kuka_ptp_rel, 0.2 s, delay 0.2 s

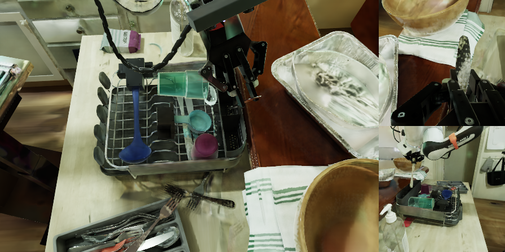R joints 25 45 -17 -67 -40 130 -85, 858 81 322, 54 -54 -65, -79 -58 -17, 20. Camera 816 -223 752, -10 45 -89, 97 22 0

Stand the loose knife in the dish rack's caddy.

PTP_REL {A1 -0.43, A2 0.59, A3 0.64, A4 -0.51, A5 0.83, A6 1.18, A7 0.36}
GRIP(0.5)
